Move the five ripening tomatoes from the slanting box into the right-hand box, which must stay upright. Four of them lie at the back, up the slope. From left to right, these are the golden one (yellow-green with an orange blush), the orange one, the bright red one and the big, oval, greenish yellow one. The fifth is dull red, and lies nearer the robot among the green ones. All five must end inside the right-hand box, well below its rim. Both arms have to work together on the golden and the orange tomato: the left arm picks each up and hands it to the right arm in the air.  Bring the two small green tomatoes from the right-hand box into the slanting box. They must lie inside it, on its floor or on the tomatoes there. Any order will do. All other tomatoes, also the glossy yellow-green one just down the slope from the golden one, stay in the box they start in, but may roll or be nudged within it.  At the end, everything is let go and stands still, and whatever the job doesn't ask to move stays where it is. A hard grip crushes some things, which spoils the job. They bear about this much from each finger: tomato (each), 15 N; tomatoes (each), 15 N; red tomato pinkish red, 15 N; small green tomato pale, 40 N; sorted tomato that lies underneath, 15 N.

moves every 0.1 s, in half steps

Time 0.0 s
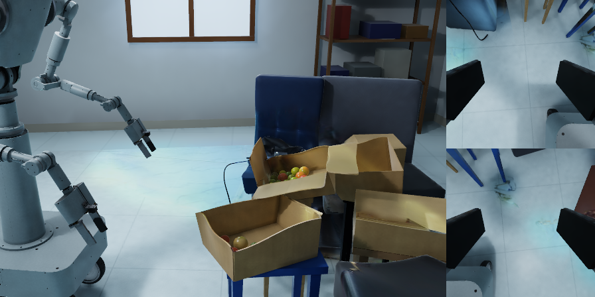C520 R395707597547588491485498401088e271623611 L410708804551586493488500401088e287620825 E500549

R502482502500500500474 L505484491500500502470
R501468508502502502474 L509470476500500502470
R506444511503502504490 L518442461501502504486
R508422513 L526418445499502506500
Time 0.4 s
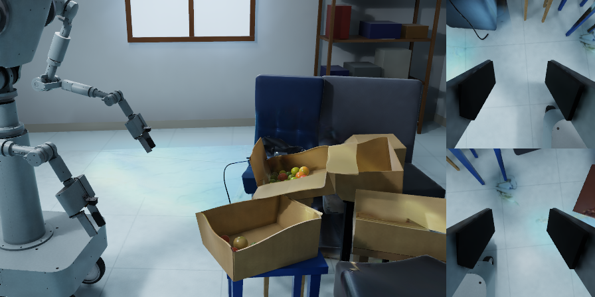C520 R395698598545589492486498401063e273623611 L412699800548588495488501401060e290621823 E500549

R512408514503500504500 L533404436499502504500
R515398516 L538394432499502504500
R517396516503502504500 L536394432499502506500
R514398514 L540392433501502506500
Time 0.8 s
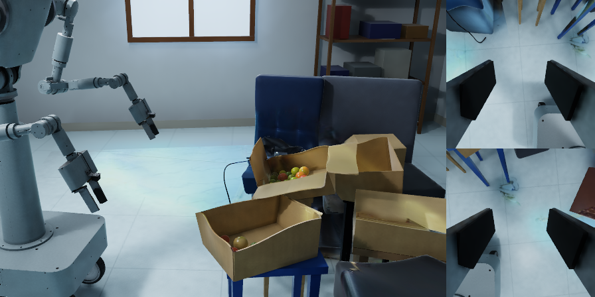C520 R398676601541591493486499401062e280623610 L418678787543590495487501401059e302624814 E500549

R516406514503502504500 L537400436501502504500
R514414514 L533404438499502504500e588504468
R514430510502500502500 L530420447e582500483
R507444509 L524438458500502502500
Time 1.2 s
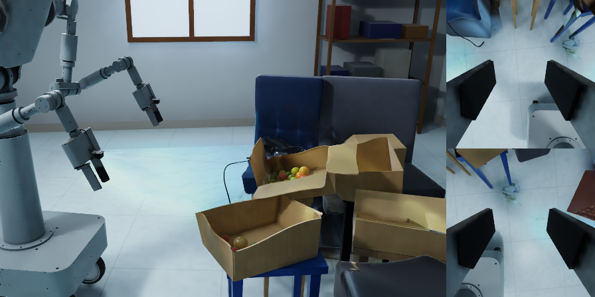C520 R400661603539592494486499401062e289623610 L425660777541591494486500401059e318625807 E500549

R507460507 L516458471
R505474505 L511472480
R501488504 L504488489e522498511
L501498494e515500518
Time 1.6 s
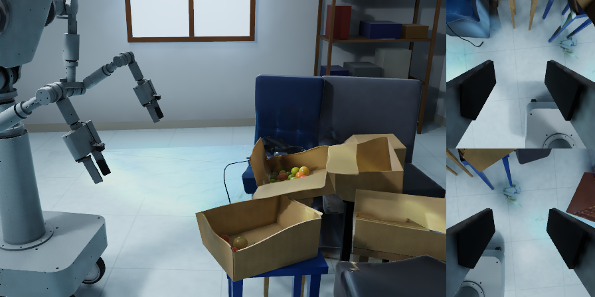C520 R401654604539592494487499401062e293623609 L426654773539592494486500401059e324624805 E500549

hold
L499502496
L499500494
L499500494
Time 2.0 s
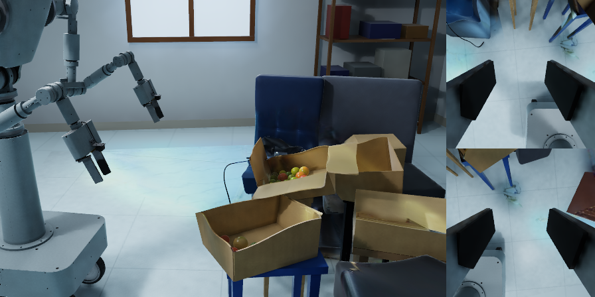C520 R401654604539592494486500401062e294623609 L426654773539592495486500401059e325624806 E500549

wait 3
B504502500
B509504500
B513506500
B516508500
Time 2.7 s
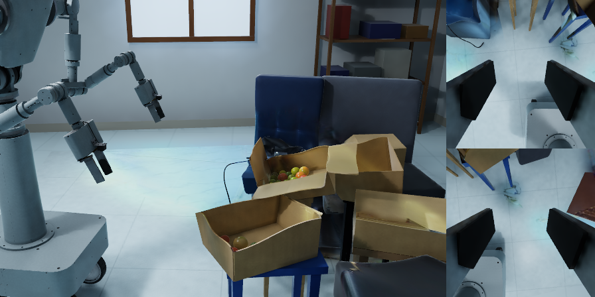C520 R403654604539592494486500401062e295623610 L428654773539592495486500401059e327624807 E500549

B518508501
B518509501
B518509500
B518509500
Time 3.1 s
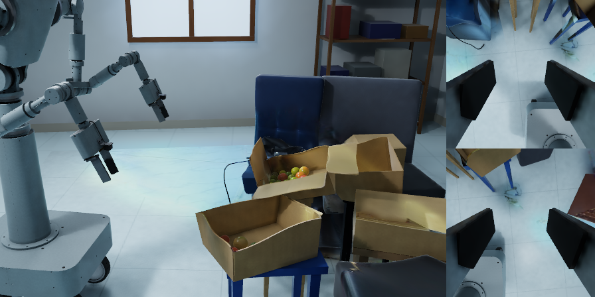C520 R408654606539592494486500401062e300623611 L433654774539592495486500401059e331624808 E500549

B518509500
B518509501
B517509501
B517509501
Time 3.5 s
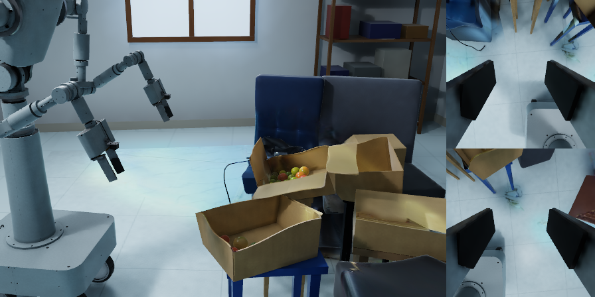C520 R413654607539592494486500401062e305623613 L438654776539592495486500401059e336624809 E500549

B517509500
B518508500
B518508500
B518509500
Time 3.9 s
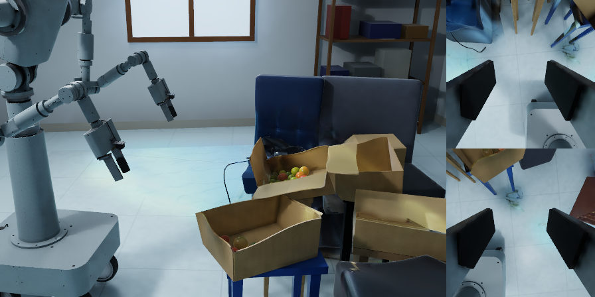C520 R418654608539592494486500401062e309623614 L442654777539592495486500401059e341624811 E500549

B518509501
B518509501
B518509500
B518509500
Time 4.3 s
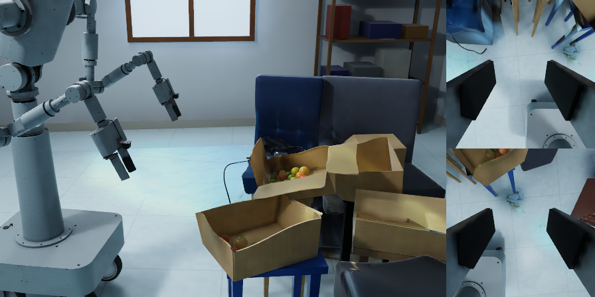C520 R422654610539592494486500401062e314623615 L447654779539592495486500401059e346624812 E500549

B518509501
B518509501
B517509500
B517509500
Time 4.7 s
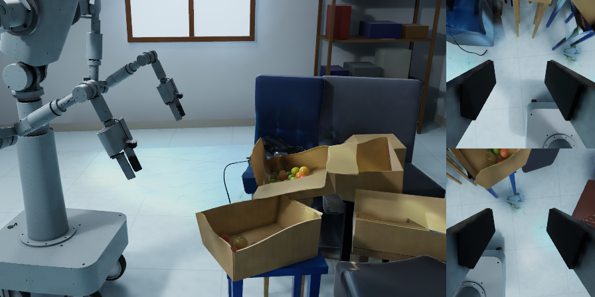C520 R427654611539592494486500401062e319623617 L452654780539592495486500401059e350624814 E500549

B517509501
B518508501
B518508501
B518508501
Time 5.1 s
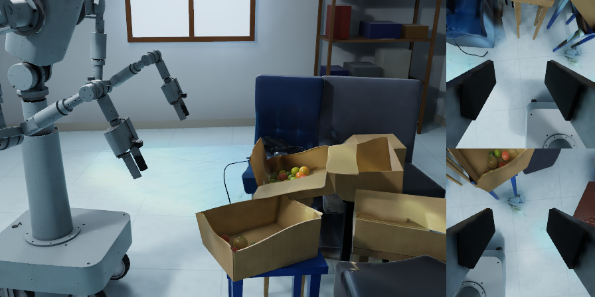C520 R432654613539592494486500401062e324623618 L457654781539592495486500401059e355624815 E500549

B518509501
B518509501
B518509500
B518509500
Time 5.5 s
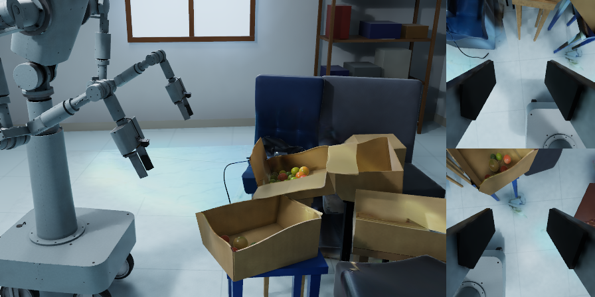C520 R437654614539592494486500401062e329623619 L461654783539592495486500401059e360624816 E500549

B517509501
B517509501
B517509501
B518509501
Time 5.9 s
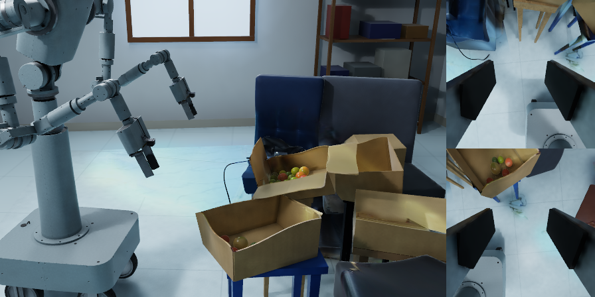C520 R442654616539592494487500401062e334623621 L466654785539592495486500401059e364624818 E500549

B518509501
B518509500
B518509500
B518509501
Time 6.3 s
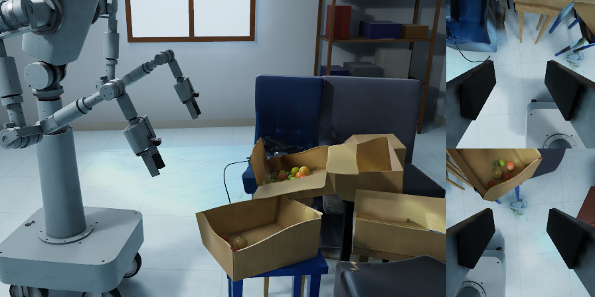C520 R447654617539592494487500401062e338623622 L471654786539592495486500401059e369624819 E500549

B517509501
B517508501
B517508501
B518508501
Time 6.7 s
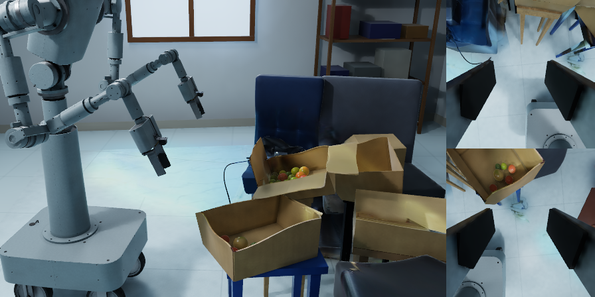C520 R451654618539592494487500401062e343623624 L475654787540592495486500401059e373624821 E500549

B518509501
B518509501
B518509500
B518509501
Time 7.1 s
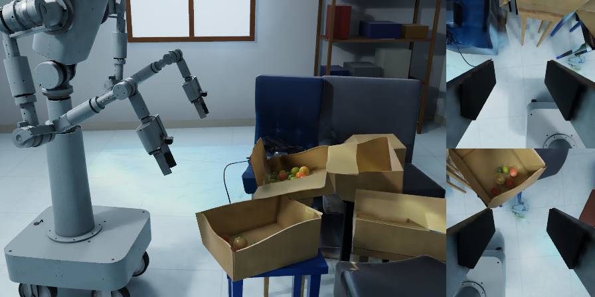C520 R456654620539592494487500401062e348623625 L480654789540592495486500401059e378624822 E500549

B518509501
B518509501
B518509501
B517509501
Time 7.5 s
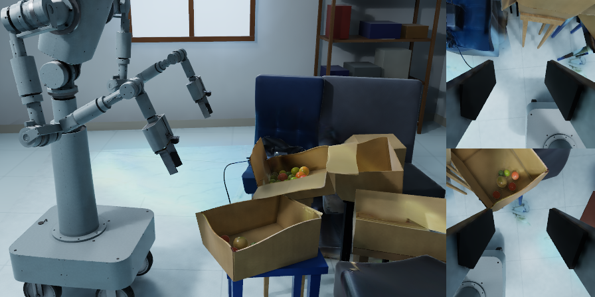C520 R461654622539592494487500401062e353623627 L485654791540592495486500401059e383624824 E500549

B517509500
B517509500
B518509501
B518509501
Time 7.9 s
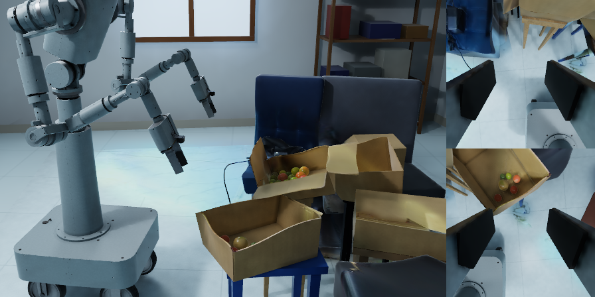C520 R466654623539592494487500401062e358623628 L489654792540592495486500401059e388624825 E500549

B518509501
B518509501
B518508501
B518508501
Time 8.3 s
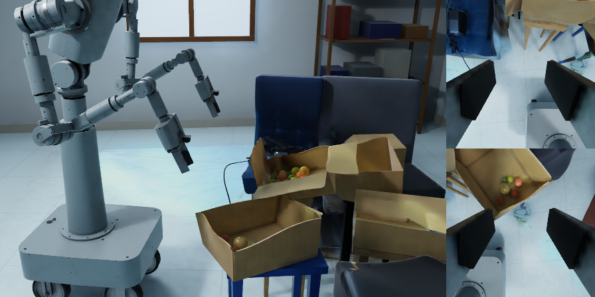C520 R471654625539592495487500401062e363623630 L494654794540592495487500401059e392624827 E500549

B518508501
B517509501
B517509501
B517509500
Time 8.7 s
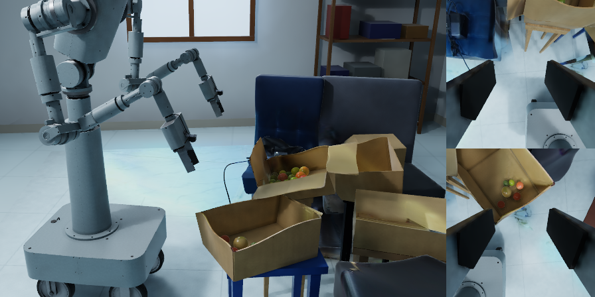C520 R476654626539592495487500401062e367623631 L499654795540592495487500401059e397624828 E500549

B518509500
B518509501
B518509501
B518509501
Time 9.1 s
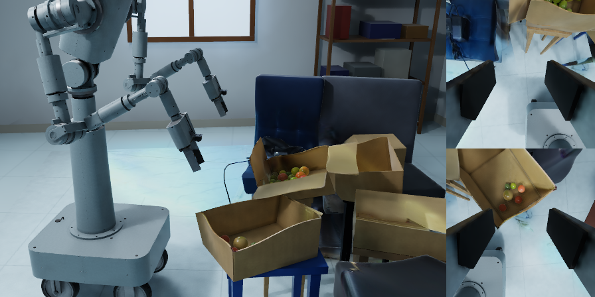C520 R480654628539592495487500401062e372623632 L504654797540592495487500401059e402624830 E500549

B518509501
B518509501
B517509501
B517509501
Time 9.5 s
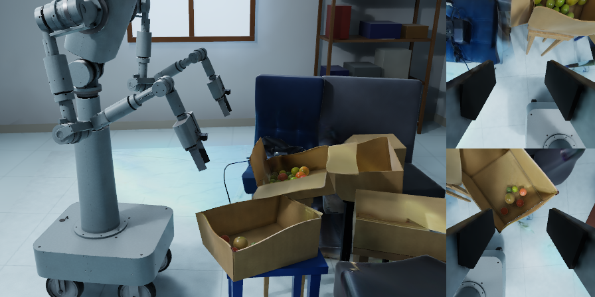C520 R485654629539592495487500401062e377623634 L508654799540592495487500401059e406624831 E500549

B517508501
B518508500
B518508500
B518509501
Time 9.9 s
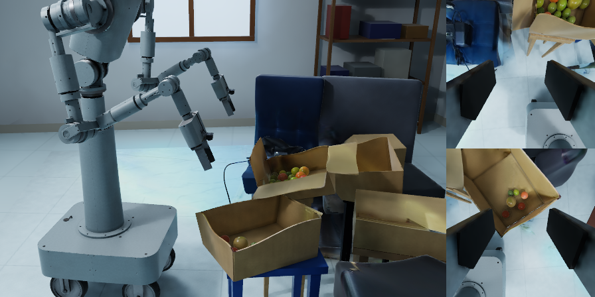C520 R490654631539592495487500401062e382623635 L513654800540592495487500401059e411624832 E500549

B518509501
B518509501
B518509501
B518509501
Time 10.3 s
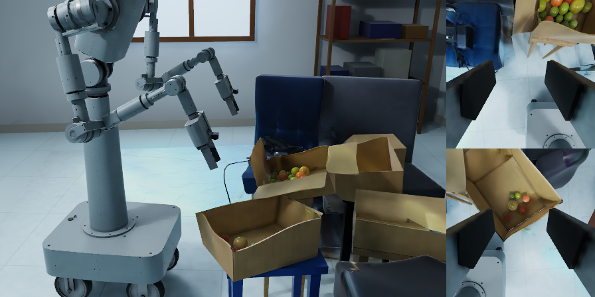C520 R495654632539592495487500401062e387623637 L518654802540592495487500401059e416624834 E500549

B517509501
B517509500
B517509500
B518509501
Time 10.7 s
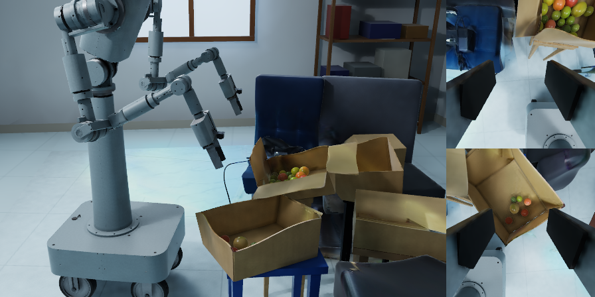C520 R499654634539592495488500401062e391623638 L522654803540592495487500401059e420624835 E500549

B518509501
B518509501
B518509501
B518509501
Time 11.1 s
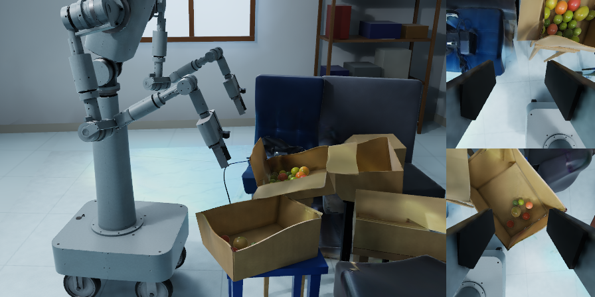C520 R505654636539592495488500401062e396623640 L527654805540592495487500401059e425624837 E500549

B518508501
B518508501
B517508501
B517509501
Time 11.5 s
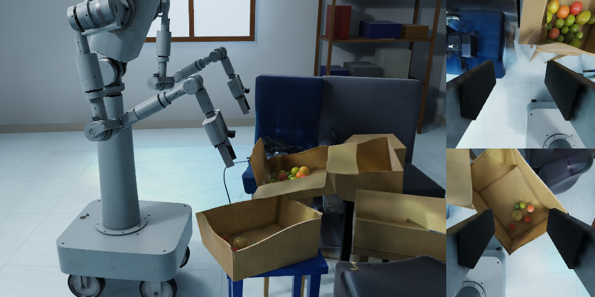C520 R509654637539592495488500401062e401623641 L532654806540592495487500401059e430624838 E500549

B517509500
B518509500
B518509501
B518509501
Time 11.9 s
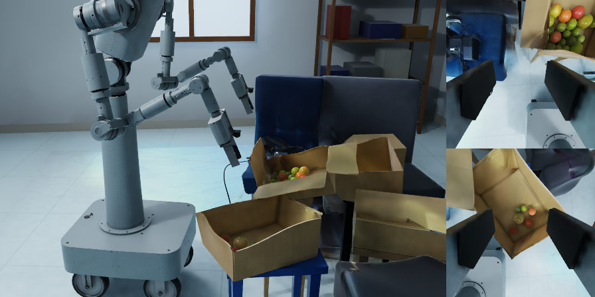C520 R514654639539592495488500401062e406623643 L536654808540592495487500401059e434624840 E500549

B518509501
B518509501
B518509501
B518509500
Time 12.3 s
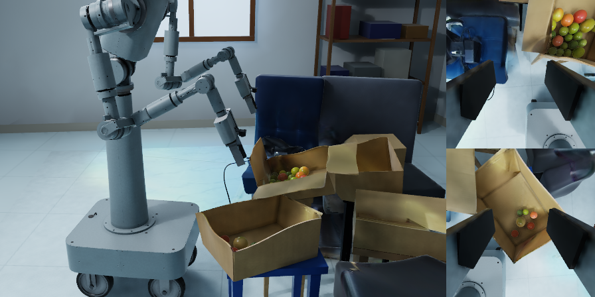C520 R519654640539592495488500401062e411623644 L541654810540592495487500401059e439624842 E500549

B517509500
B517509501
B517509501
B518508501
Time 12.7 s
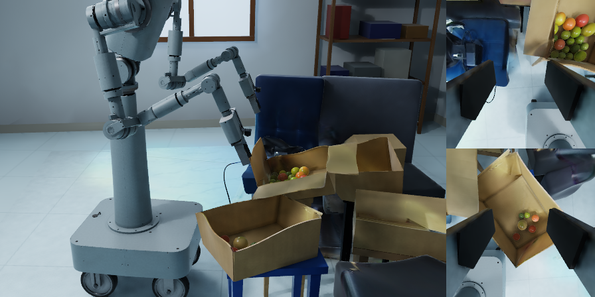C520 R524654642539592495488500401062e416623646 L546654811540592495488500401059e444624843 E500549

B518508501
B518508501
B518509501
B518509501
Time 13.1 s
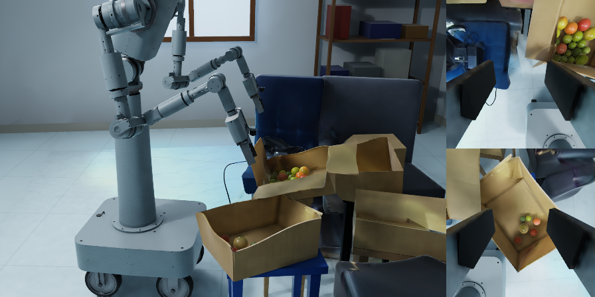C520 R529654643539592495488500401062e421623647 L550654813540592495488500401059e448624844 E500549

B518509500
B518509501
B517509501
B517509500
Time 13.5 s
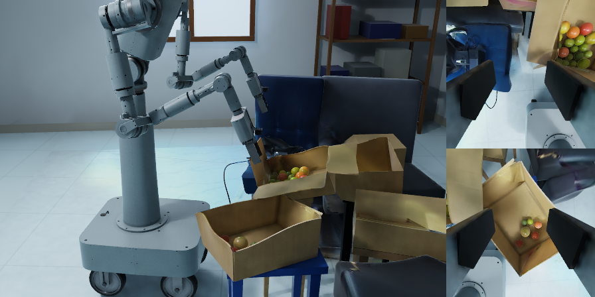C520 R534654645539592495488500401062e425623649 L555654814540592495488500401059e453624846 E500549

B517509501
B518509501
B518509501
B518509501
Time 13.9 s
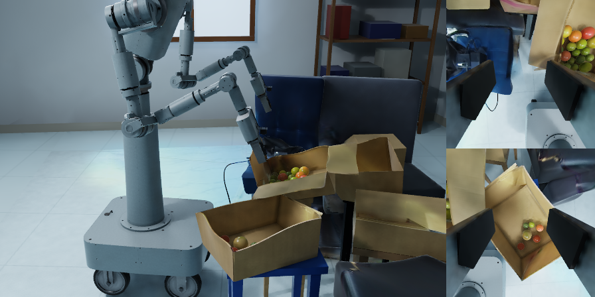C520 R538654647539592495488500401062e430623650 L560654816540592495488500401059e457624848 E500549

B518509501
B518509501
B518508500
B518508500
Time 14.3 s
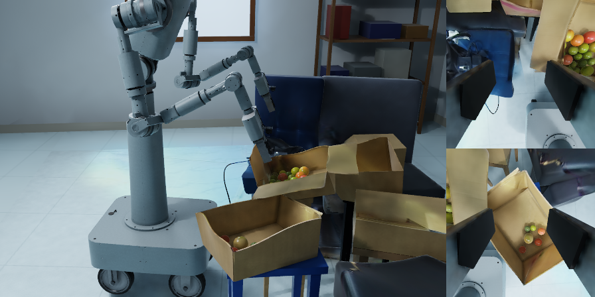C520 R543654648539592495488500401062e435623652 L564654818540592495488500401059e462624849 E500549

B517508501
B517509501
B517509501
B518509501
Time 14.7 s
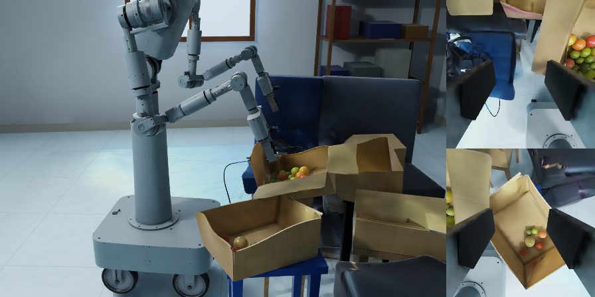C520 R548654650539592495488500401062e440623653 L569654819540592496488500401059e467624851 E500549

B518509501
B518509501
B518509500
B518509500
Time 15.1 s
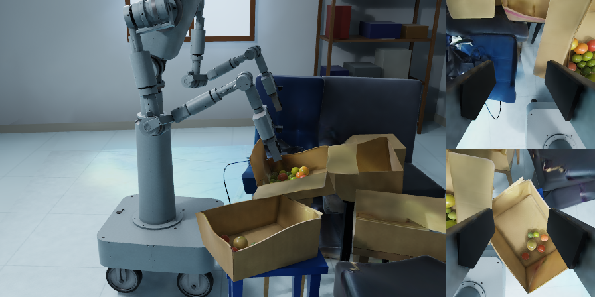C520 R553654652539592495489500401062e445623655 L574654821540592496488500401059e471624852 E500549

B518509501
B518509501
B518509501
B517509501
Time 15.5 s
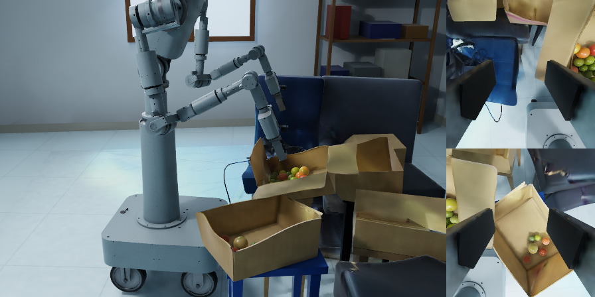C520 R558654653539592495489500401062e449623656 L578654823540592496488500401059e476624854 E500549

B517509501
B517509501
B518508501
B518508501
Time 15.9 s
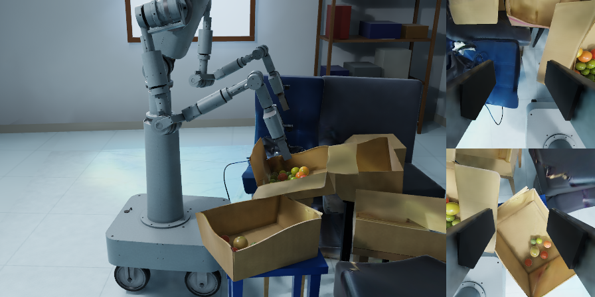C520 R562654655539592495489500401062e454623658 L583654824540592496488500401059e481624855 E500549

B518508500
B518509500
B518509501
B518509501
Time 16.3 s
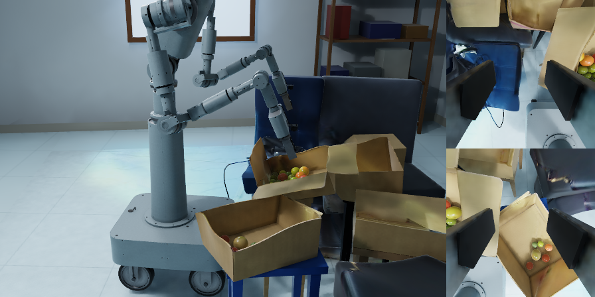C520 R567654656539592495489500401062e458623659 L587654826540592496488500401059e485624857 E500549

B518509501
B518509501
B517509501
B517509501
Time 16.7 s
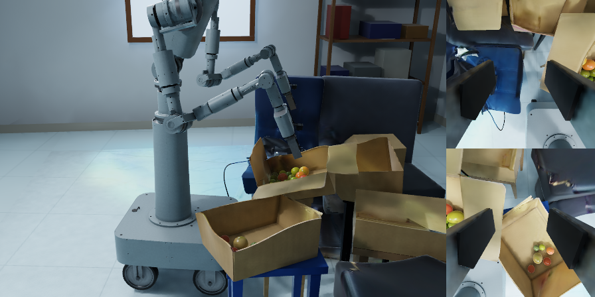C520 R572654658539592495489500401062e464623661 L592654828540592496488500401059e490624858 E500549

B517509501
B518509501
B518509500
B518509500
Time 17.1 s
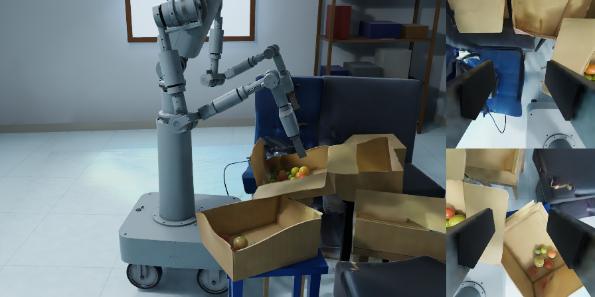C520 R577654660539592495489500401062e469623662 L597654829540592496489500401059e495624860 E500549

B518509501
B518508501
B518508501
B518508501
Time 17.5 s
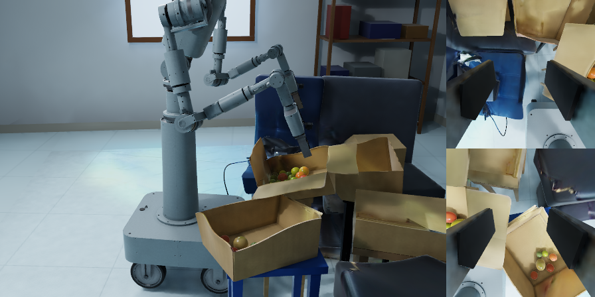C520 R581654661539592495489500401062e473623664 L601654831540592496489500401059e499624861 E500549

B517509501
B517509501
B513507500
B509505500
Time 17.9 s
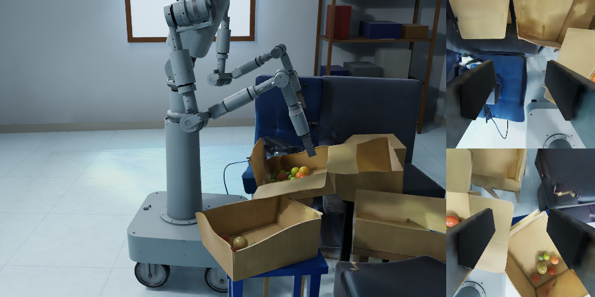C520 R586654663539592495489500401062e478623665 L606654832540592496489500401059e503624863 E500549

B505503501
hold
hold
hold
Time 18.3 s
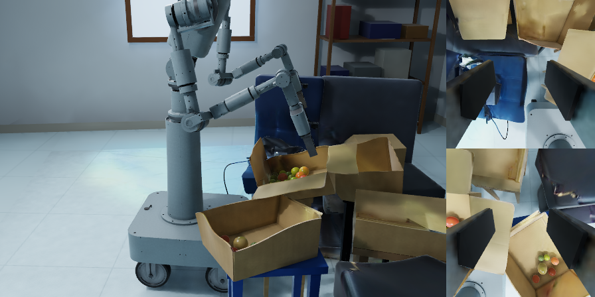C520 R587654663539592495489500401062e479623665 L607654833540592496489500401059e504624863 E500549

E380609
E380609
E426563
E481515
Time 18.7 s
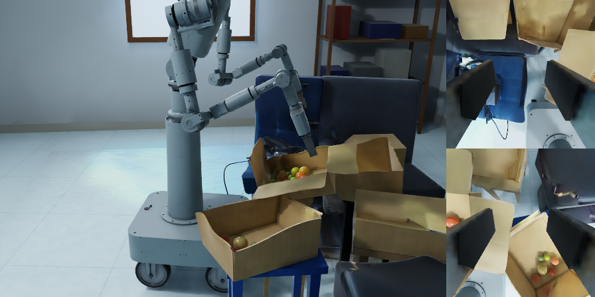C520 R587654663539592495489500401062e479623665 L607654833540592496489500401059e504624863 E476571

hold
hold
R503510517502494503500
R503522535505488504500
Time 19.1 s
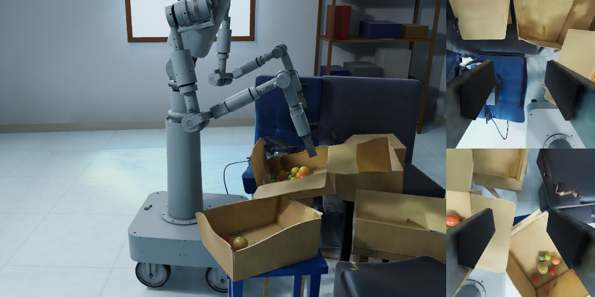C520 R587656665538592497492501400062e479623666 L607654833540592496489500401059e504624863 E476571

R508540567509478504500
R509556589511470508500
R509564603512466509500
R511566611515464510500
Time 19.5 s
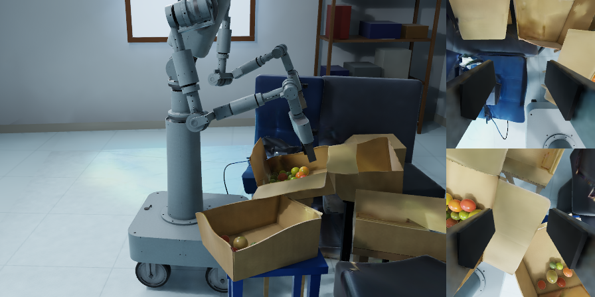C520 R588668685531594514514509401062e482623669 L607654833540592496489500401059e504624863 E476571

R510566609515464510500
R514568611517462509500
R511568611517460509500
R510566609515458510500
